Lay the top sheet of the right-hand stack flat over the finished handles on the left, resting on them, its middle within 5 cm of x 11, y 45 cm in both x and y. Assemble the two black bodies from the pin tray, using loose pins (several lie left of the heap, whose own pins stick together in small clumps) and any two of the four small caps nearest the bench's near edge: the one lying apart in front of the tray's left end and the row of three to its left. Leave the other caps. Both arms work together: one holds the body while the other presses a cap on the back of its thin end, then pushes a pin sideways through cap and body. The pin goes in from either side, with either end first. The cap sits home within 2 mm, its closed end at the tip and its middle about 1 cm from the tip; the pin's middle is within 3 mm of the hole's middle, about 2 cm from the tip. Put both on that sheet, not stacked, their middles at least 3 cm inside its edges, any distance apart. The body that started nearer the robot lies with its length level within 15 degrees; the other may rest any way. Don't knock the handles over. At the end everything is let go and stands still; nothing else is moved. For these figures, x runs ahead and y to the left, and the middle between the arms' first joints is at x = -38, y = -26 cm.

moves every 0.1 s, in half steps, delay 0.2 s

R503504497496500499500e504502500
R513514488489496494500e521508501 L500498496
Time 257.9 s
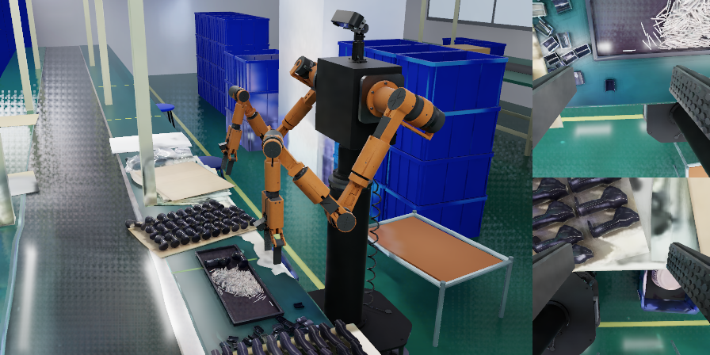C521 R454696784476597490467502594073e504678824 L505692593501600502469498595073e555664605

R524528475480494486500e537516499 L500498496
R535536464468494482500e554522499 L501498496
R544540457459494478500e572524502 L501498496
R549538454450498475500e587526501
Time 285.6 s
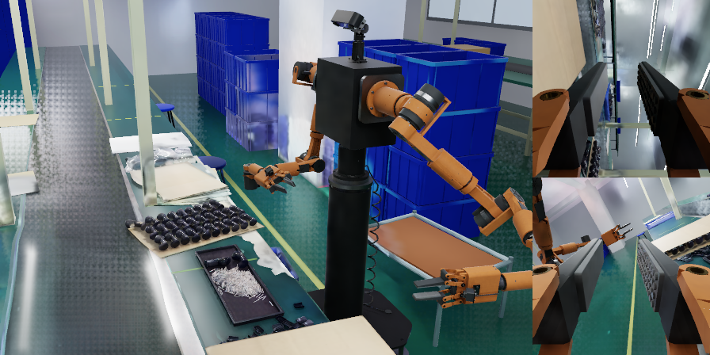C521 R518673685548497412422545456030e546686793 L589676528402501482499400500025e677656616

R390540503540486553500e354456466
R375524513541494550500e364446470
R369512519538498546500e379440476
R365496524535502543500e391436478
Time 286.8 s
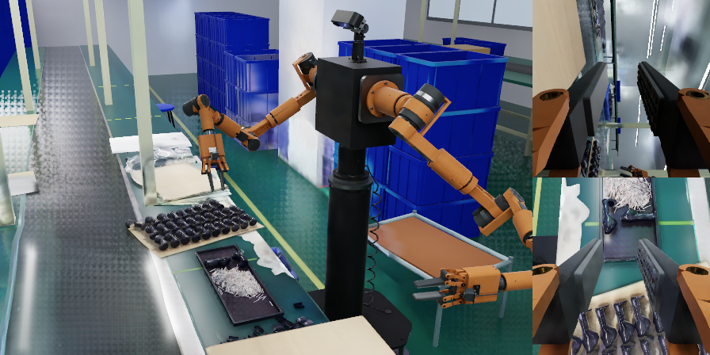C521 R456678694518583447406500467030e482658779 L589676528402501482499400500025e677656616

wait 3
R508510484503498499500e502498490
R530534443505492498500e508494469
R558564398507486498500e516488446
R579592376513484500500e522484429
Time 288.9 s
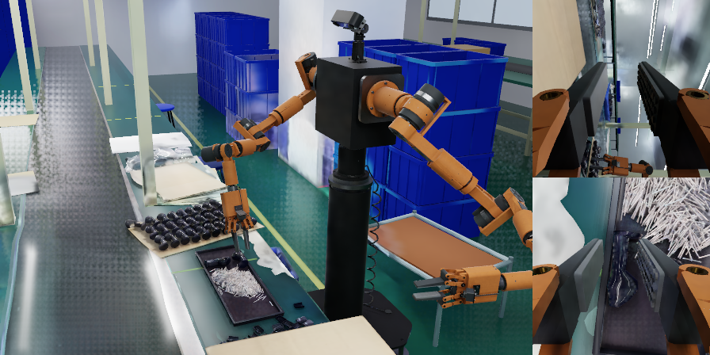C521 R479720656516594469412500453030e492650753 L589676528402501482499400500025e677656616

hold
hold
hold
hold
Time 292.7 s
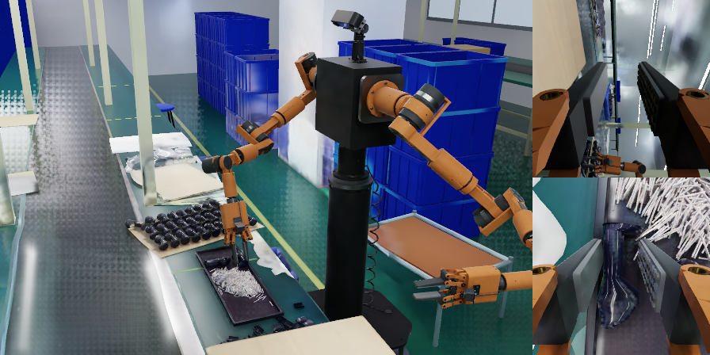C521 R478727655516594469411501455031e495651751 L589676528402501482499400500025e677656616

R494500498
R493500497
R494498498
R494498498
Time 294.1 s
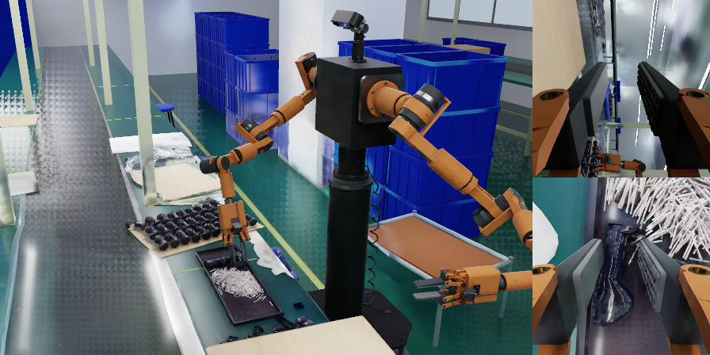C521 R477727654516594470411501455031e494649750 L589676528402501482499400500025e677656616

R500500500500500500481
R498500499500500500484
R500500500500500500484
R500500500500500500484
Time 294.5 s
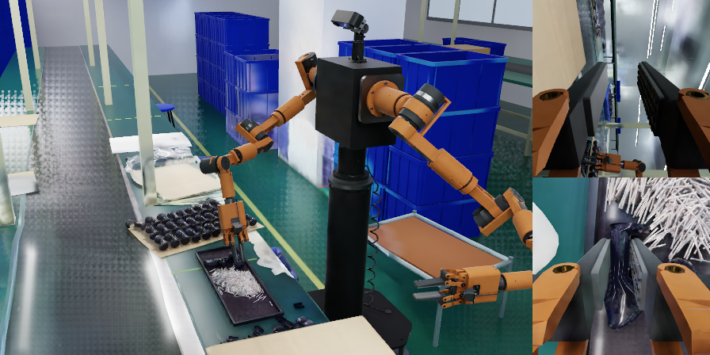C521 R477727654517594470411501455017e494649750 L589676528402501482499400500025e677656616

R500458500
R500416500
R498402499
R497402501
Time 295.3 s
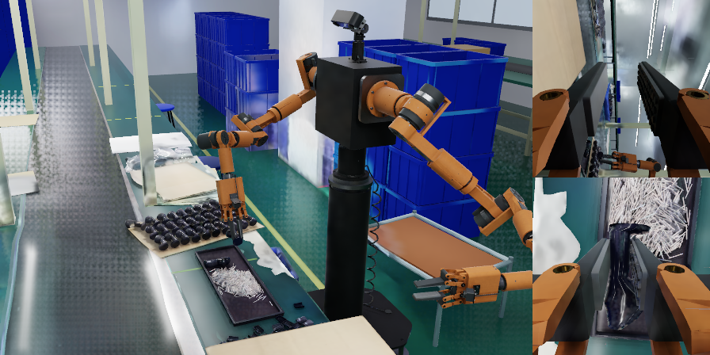C521 R476705653515594469411499454017e489644749 L589676528402501482499400500025e677656616

hold
Re500502500
R499502497500506500490e501504503
R500506494498512499490e504510506
R501510492497516497490e506514507
R501512492497520497490e508516507
R502514490497524497490e510520508
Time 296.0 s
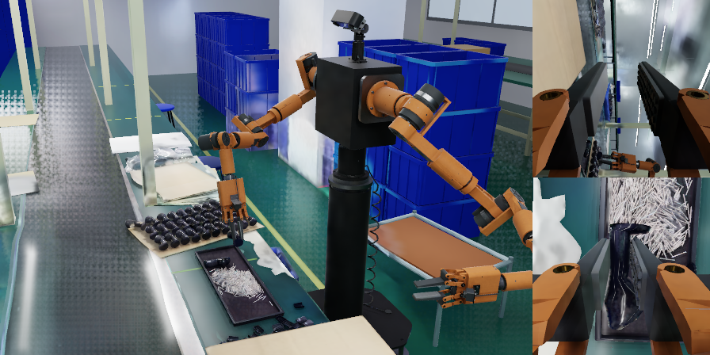C521 R476706653515594468408501460017e490645750 L589676528402501482499400500025e677656616

R501514485495528496490e512522509
R502514484494532493490e515524512
R504514484495536492490e517526513
R504514482493538491490e518530513
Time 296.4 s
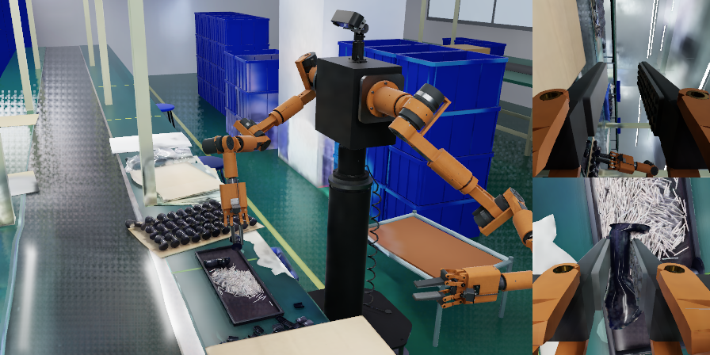C521 R476709650511592462402503480017e492650752 L589676528402501482499400500025e677656616

R505514481491538490490e519532518
R507512481489540489490e521534519
R509510482488542487490e525534520
R508508484487542484490e525534520
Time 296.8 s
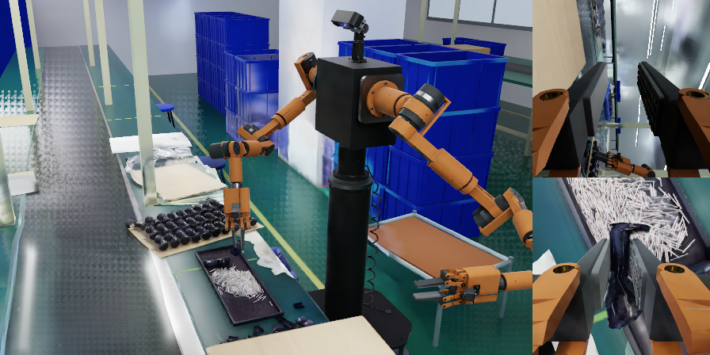C521 R477712646505589454401510510017e496656755 L589676528402501482499400500025e677656616

R508504484487542484490e526532521
R511502483485542484490e526532521
R513498483483542483490e528532523
R513496488484540481490e528530521
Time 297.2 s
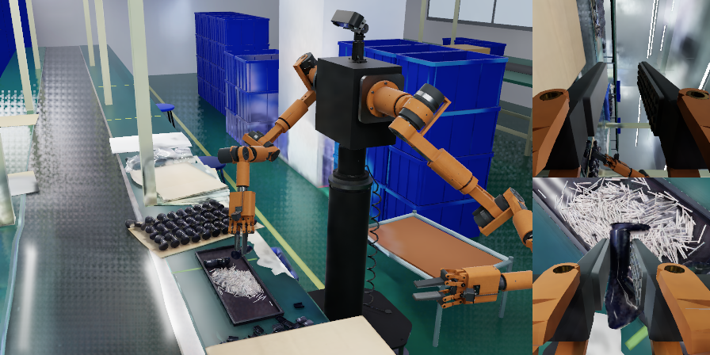C521 R479713642498583445412524540017e501663759 L589676528402501482499400500025e677656616

R515496489482538478490e529528520
R515492489482536478490e528526521
R514490490482534480490e529524520
R514488492482530480490e527524519
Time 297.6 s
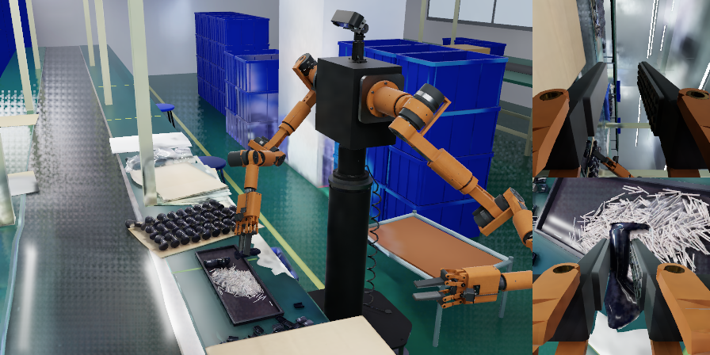C521 R482711638491575435436546562017e508670764 L589676528402501482499400500025e677656616

R513488494484528479490e525520518
R513486494484526481490e524518516
R511486493485522484490e522516515
R510488497487520484490e519512512
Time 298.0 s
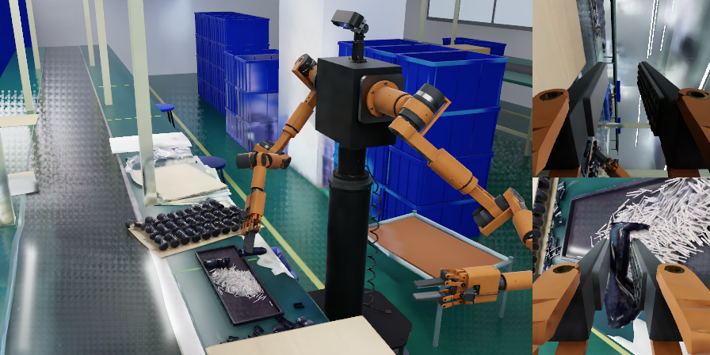C521 R485709636487569429456561566017e513674768 L589676528402501482499400500025e677656616

R509488499490516488490e515510510
R507492498491512490490e512508507
R505494498493508491490e509506505
R502498501498504495490e506502502
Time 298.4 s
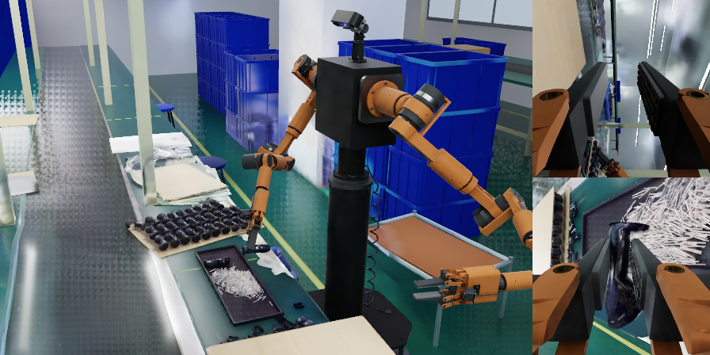C521 R487706635484563424474572565017e517677770 L589676528402501482499400500025e677656616

Re502500501
hold
hold
hold
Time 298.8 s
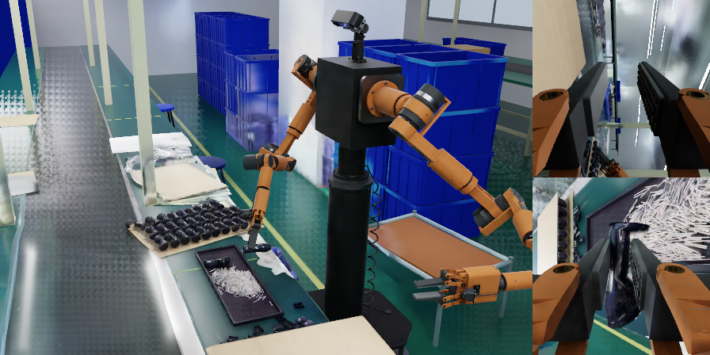C521 R487705636484562423477573564017e518677771 L589676528402501482499400500025e676656616

hold
L493502508500502500500e496504500
L472508530500510500500e487514500
L443514560498522499500e474526495
L421518590498534499500e460536491
L406522614498542499500e447544488
L401526632495550496500e435548486
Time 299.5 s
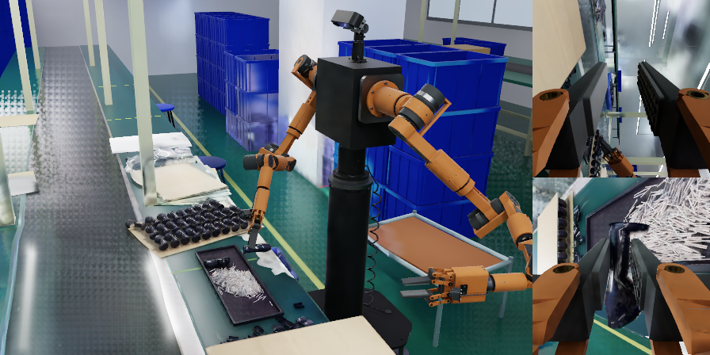C521 R487705636484562423477573564017e518677771 L578680540400501498499400500025e671661615

L403528643492556493500e423552484
L410530648490558492500e413552482
L422530644485558488500e405548481
L435534627481556482500e396544480
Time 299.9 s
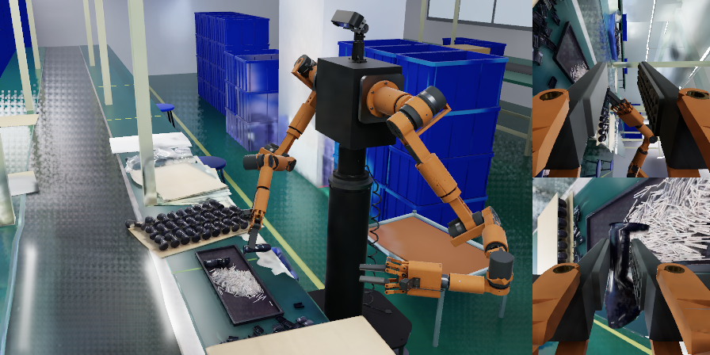C521 R487705636484562423477573564017e518677771 L560685567406506533495400505025e658670613

L447532606477554481500e388538475
L457530584472550479500e384528473
L466528556468544477500e383520475
L474522529466534477500e386512474
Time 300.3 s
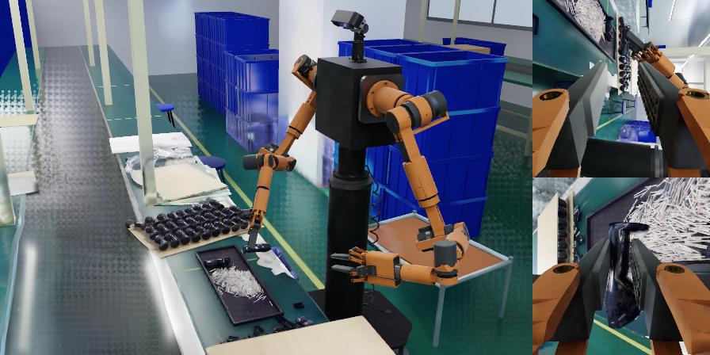C521 R487705636484562423477573564017e518677771 L546693596433529569486405526025e633679608

L478514509467526475500e391504478
L481504493468520477500e398496476
L484496481469514480500e410490479
L486490475474508484500e424488482
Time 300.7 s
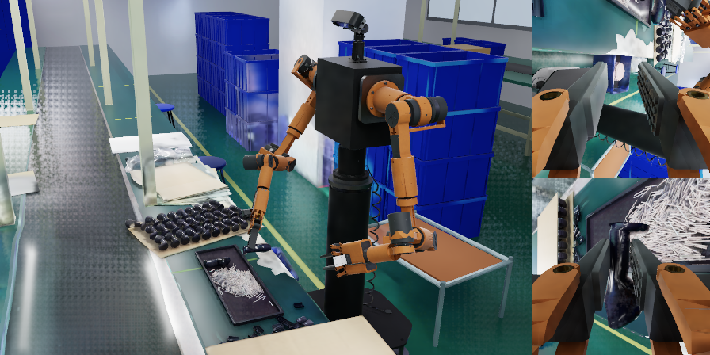C521 R487705636484562423477573564017e518677771 L542697599455553571478416549025e613681603

L490488475477504487500e437488487
L493488480485500490500e454490491
L495492490491500495500e474494495
L499496497e493498497
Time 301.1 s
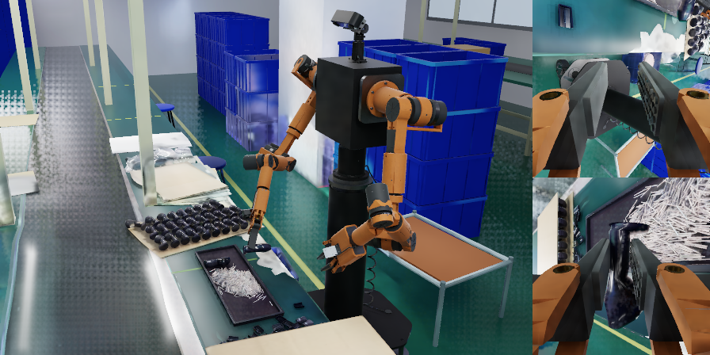C521 R487705636484562423477573564017e518677771 L540695595466571562471429565026e598679600

hold
hold
hold
hold
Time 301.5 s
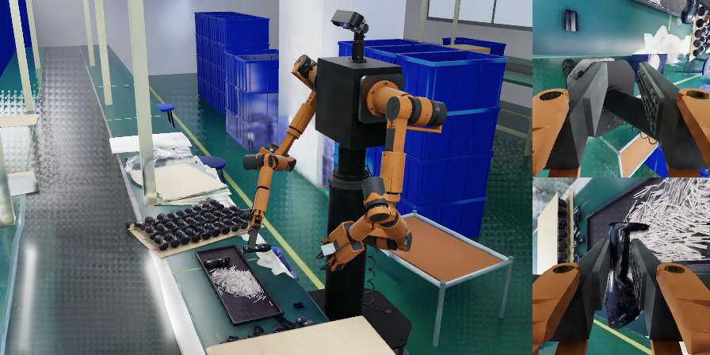C521 R487705636484562423477573564017e518677771 L540694594467573560471432567026e595678599

L499506497499500497500e501500498
L499518491493500491500e501500496
L503534482484498485500e504500495
L504546474477498481500e507500494
L506552466471500476500e506498489
L507554458465502474500e506498489
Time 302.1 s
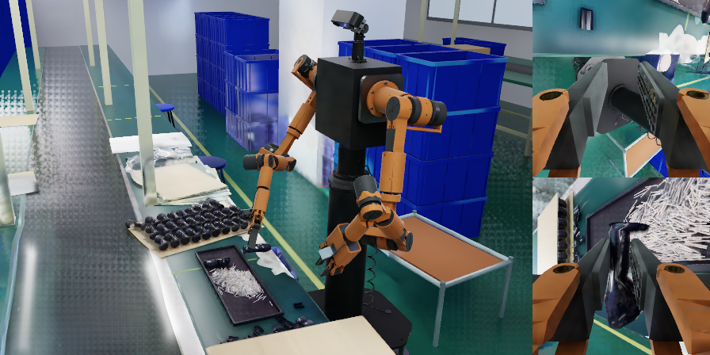C521 R487705636484562423477573564017e518677771 L540700592473580554465440572026e595678599

L508552452462502475500e506498489
L505544448459504478500e506498489
L502534449460506483500e505500491
L499524452462506488500e504500495
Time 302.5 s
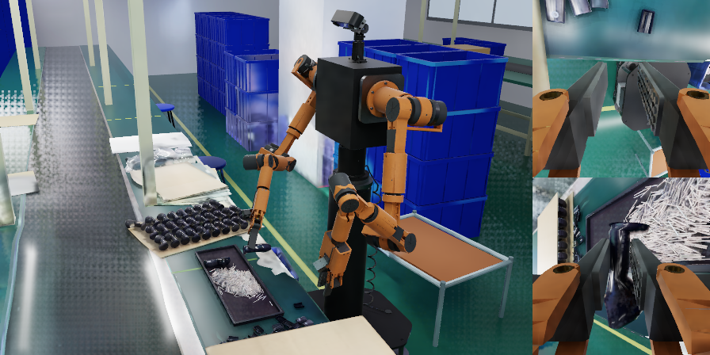C521 R487705636484562423477573564017e518677771 L541711582490595530457469585026e596678597

L496514460469504491500e504500495
L496508471477504493500e502500494
L496504481486504497500e503500499
L498502493e502500501
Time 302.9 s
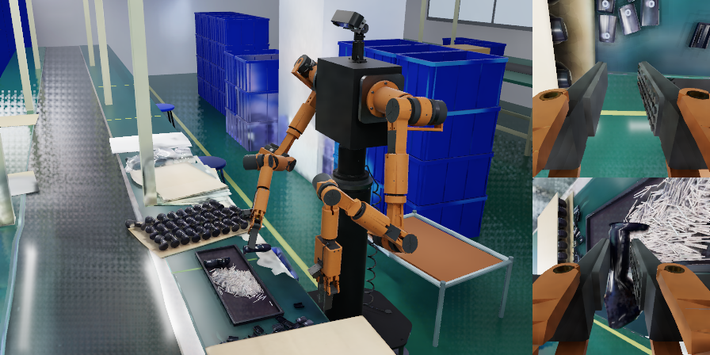C521 R487705636484562423477573564017e518677771 L541716572500600503459497591026e597678595

hold
hold
hold
hold
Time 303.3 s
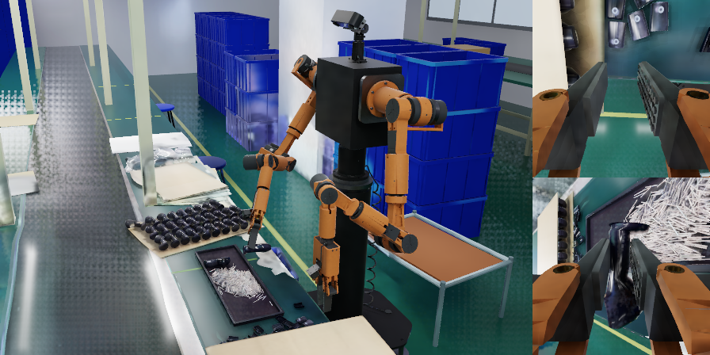C521 R487705636484562423477573564017e518677771 L540716571500600501460499592026e599678595

L501526496500506500500e517502500
L506574489500518500500e549506499
L512584490501520498500e555504497
L512542496501508498500e529502498
L504508500
hold
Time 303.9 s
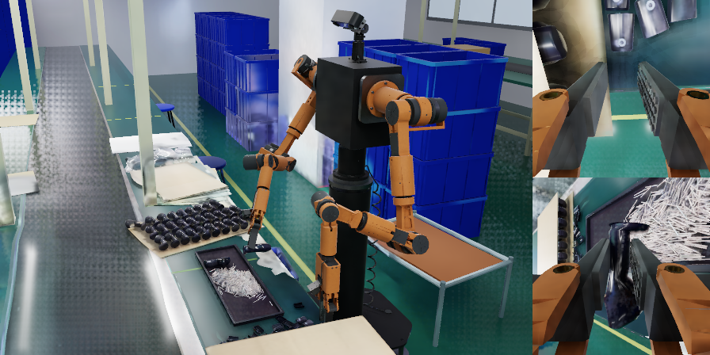C521 R487705636484562423477573564017e518677771 L542729569501600501470499595026e605678595

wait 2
L500502500
L500504500
hold
L500504500
L500504500
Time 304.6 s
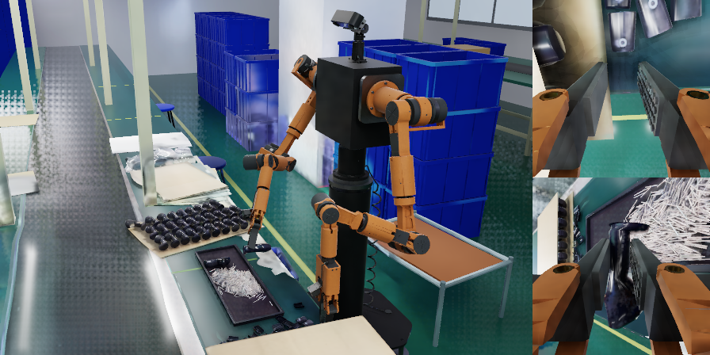C521 R487705636484562423477573564016e518677771 L542729569501600501470499595026e606678595

hold
L500504500e492506514
L500504500e492508516
hold
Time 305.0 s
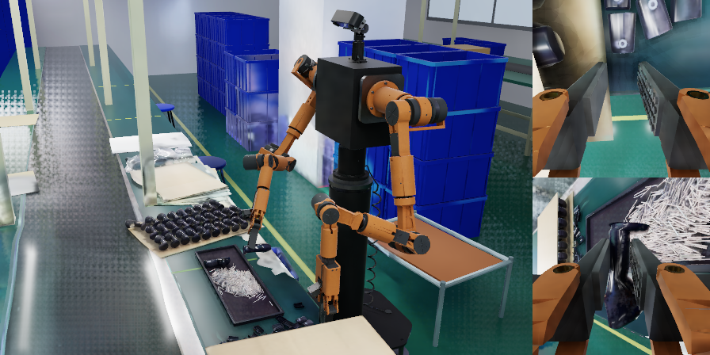C521 R487705636484562423477573564016e518677771 L542730569501600501470500596026e606679595

hold
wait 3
L490500498500498500500e492498499
L473496492499494502500e476496495
L469494491499494502500e474496495
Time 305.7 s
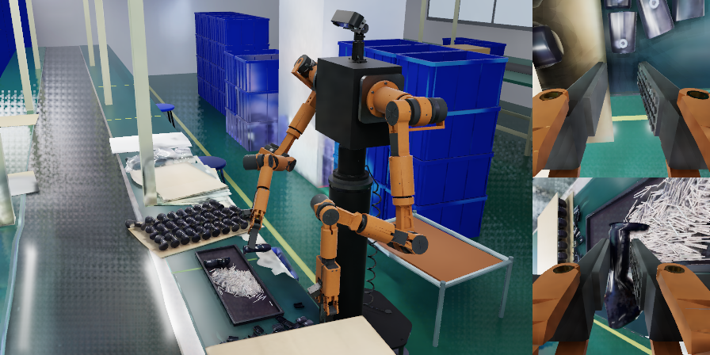C521 R487705636484562423477573564016e518677771 L542730569501600501469500595026e604679597

L482498496e485498499
L496500499
hold
hold
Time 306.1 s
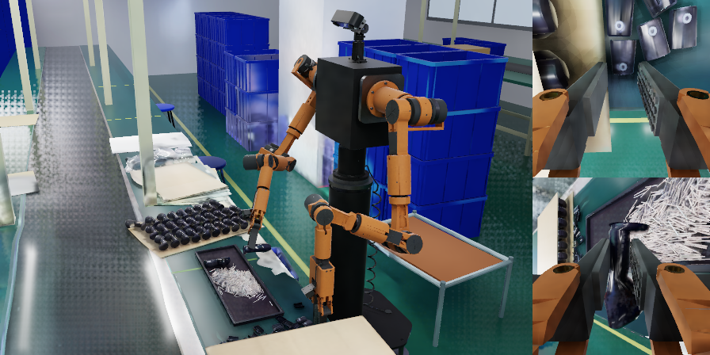C521 R487705636484562423477573564016e518677771 L537729568500600501467499594026e601679596

hold
L500500506500492500500e493502508
L496500518500480496500e483506517
L495500519501480496500e478506518
L496500509501492498500e490502509
hold
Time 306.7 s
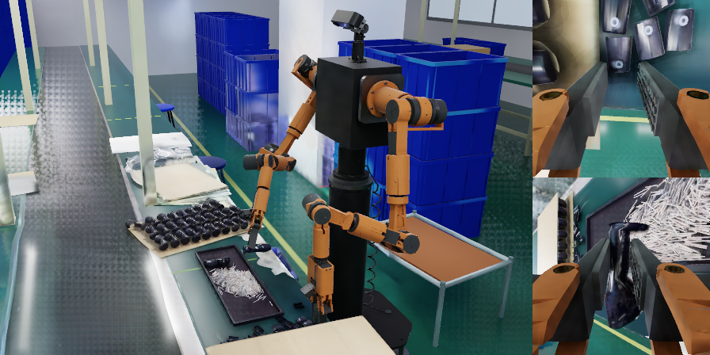C521 R487705636484562423477573564016e518677771 L537730571502600501457500590026e599679598

hold
hold
hold
hold
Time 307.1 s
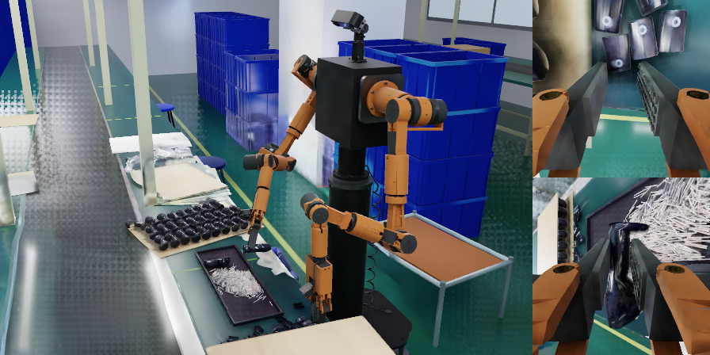C521 R487705636484562423477573564016e518677771 L537730571503600501456500590026e598680599

L500504500
L500506500
L500504500
L500504500
L500506500
L500504500
hold
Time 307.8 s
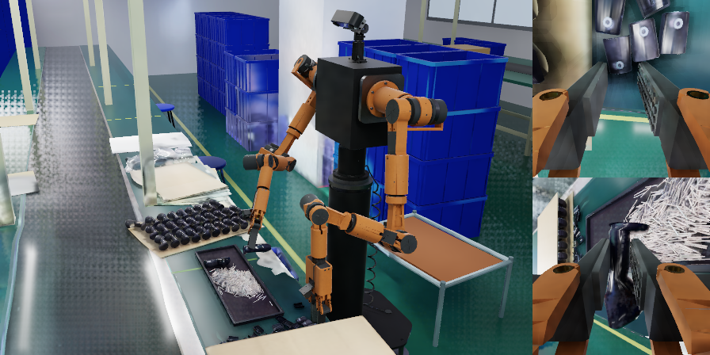C521 R487705636484562423477573564016e518677771 L537731571503600501456500590026e598680599

hold
L500498500
L502496501
hold
L500500500500500500473
L500500500500500500473
L500498500500500500481
